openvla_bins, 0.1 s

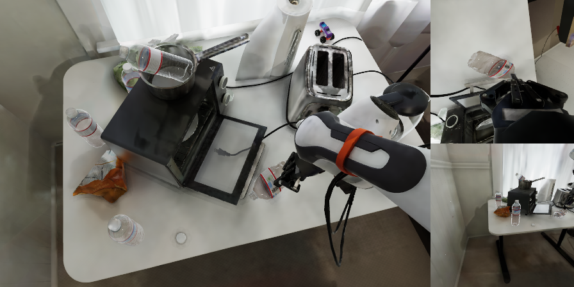R 179 112 780, -43 53 73, -26 70 -66, 0. Camera 856, 0 -41 -91

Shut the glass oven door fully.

126 130 127 122 128 142 1
